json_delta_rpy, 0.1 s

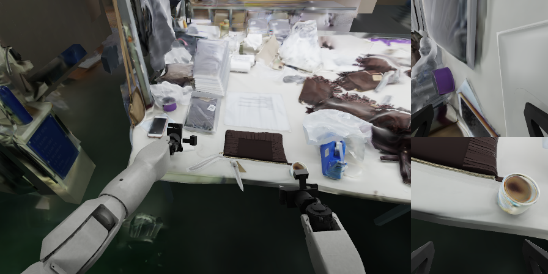R 536 -274 78, 80 -5 -60, 4 -99 12, 89. L 833 202 57, 83 -9 -56, -55 5 -83, 89. Base. Camera 158 62 804, 66 1 -75, 0 -100 0

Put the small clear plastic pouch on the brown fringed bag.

{"left": {"position": {"x": -2.9, "y": -1.0, "z": -6.4}, "rotation": {"roll": 0.0, "pitch": 0.4, "yaw": -0.1}}}
